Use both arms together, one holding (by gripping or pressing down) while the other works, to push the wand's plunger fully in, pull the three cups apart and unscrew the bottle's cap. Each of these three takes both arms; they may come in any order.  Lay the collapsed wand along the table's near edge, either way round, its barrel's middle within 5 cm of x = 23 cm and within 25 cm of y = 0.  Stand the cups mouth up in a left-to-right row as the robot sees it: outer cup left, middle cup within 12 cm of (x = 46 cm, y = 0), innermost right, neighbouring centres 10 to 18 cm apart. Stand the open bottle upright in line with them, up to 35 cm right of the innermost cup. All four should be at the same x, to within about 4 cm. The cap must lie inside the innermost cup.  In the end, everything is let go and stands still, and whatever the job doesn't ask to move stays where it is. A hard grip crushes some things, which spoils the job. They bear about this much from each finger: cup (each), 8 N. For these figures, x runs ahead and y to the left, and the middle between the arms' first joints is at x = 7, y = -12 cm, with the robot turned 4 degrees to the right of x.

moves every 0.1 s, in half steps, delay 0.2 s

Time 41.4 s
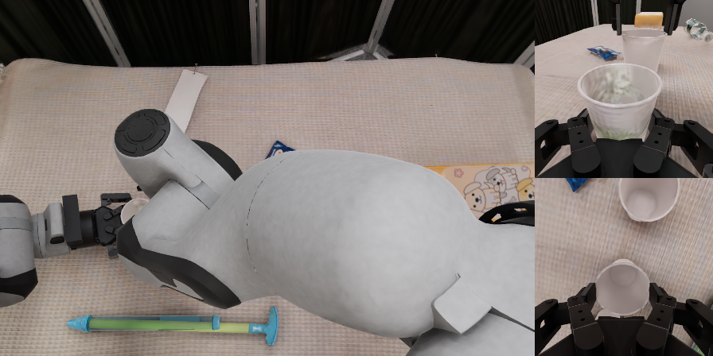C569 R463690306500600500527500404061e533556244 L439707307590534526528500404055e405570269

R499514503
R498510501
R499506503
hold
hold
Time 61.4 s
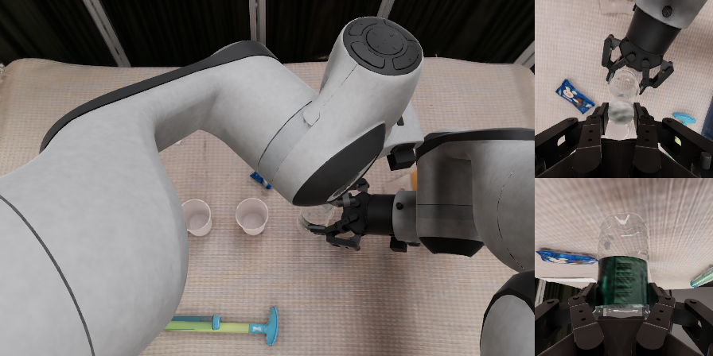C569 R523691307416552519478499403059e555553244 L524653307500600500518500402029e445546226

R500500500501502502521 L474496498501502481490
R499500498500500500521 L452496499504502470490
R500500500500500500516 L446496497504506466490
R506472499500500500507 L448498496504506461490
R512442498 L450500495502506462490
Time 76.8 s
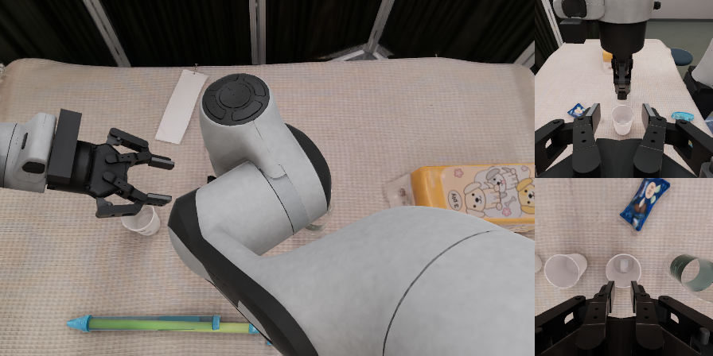C569 R492666306500600501600500501021e546546220 L461647305587550502502500400049e424545209

R501512497
R500506500
hold
hold
hold
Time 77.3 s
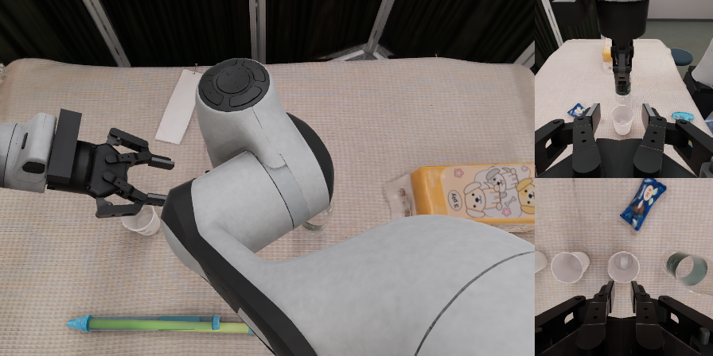C569 R492665306500600500600500501021e548545217 L461647305587550502502500400049e424545209

hold
hold
hold
hold
hold
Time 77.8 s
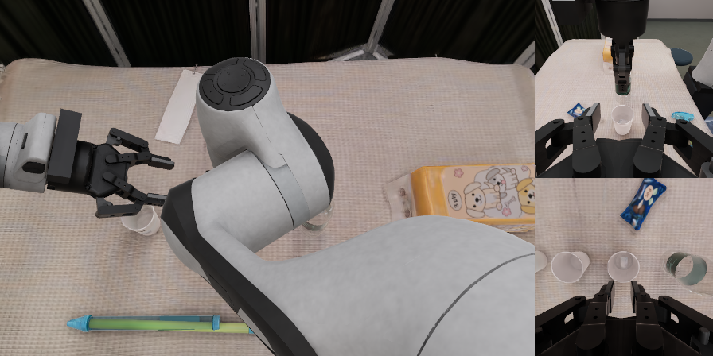C569 R492665306500600500600500501021e548545217 L461647305587550502502500400049e424545209

hold
hold
hold
hold
hold
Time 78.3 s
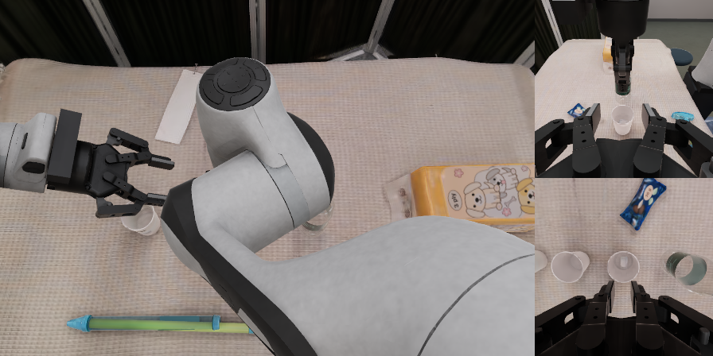C569 R492665306500600500600500501021e548545217 L461647305587550502502500400049e424545209

hold
hold
hold
hold
hold
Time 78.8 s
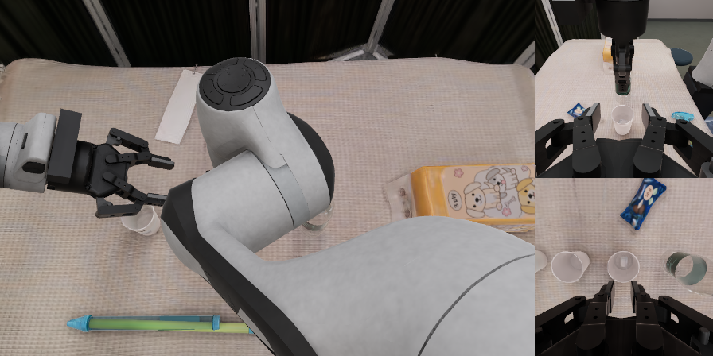C569 R492665306500600500600500501021e548545217 L461647305587550502502500400049e424545209

done
